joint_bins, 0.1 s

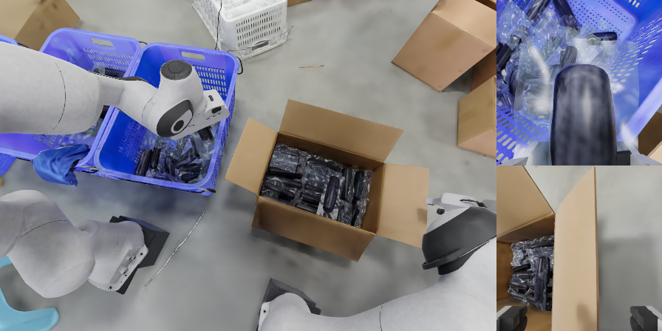R joints -23 41 -23 -98 47 105 -25, 495 -631 289, 10 60 -80, 4 -80 -59, 78. L joints -21 4 5 -146 -3 150 -16, 440 181 344, 0 -2 -100, 75 -66 1, 43. Camera 154 -103 1036, 31 12 -94, 38 -93 0

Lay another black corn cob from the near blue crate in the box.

128 128 128 128 128 128 128 255 125 130 125 132 129 125 126 117
